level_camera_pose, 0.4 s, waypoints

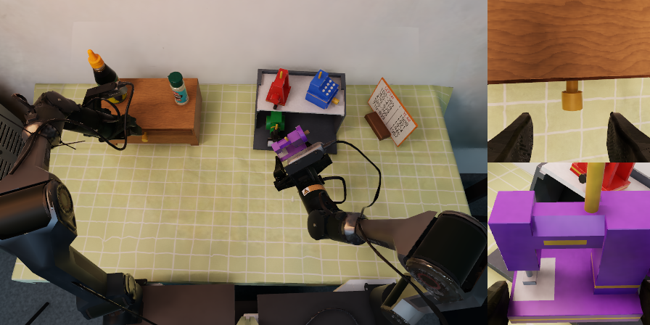R 115 735 350, -19 39 90, 86 -38 35, 76. L -300 726 406, 37 89 27, 93 -38 -1, 42. Camera 861, -1 91 40, 100 1 0
R529684338481539590586462535076 L425682352537589527593462499042

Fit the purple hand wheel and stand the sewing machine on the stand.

R537693348496547588598483514035 L425682351538589526592461499042
